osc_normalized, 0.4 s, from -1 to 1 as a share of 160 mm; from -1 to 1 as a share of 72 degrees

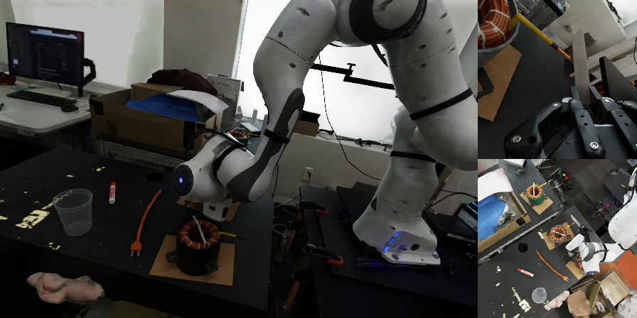R 388 -91 126, -45 -75 -48, -69 -5 72, 19. Camera 406 577 572, 6 -90 -44, -98 -14 16

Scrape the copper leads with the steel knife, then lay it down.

[-0.017, 0.000, 0.165, -0.001, 0.003, 0.002, 1.00]
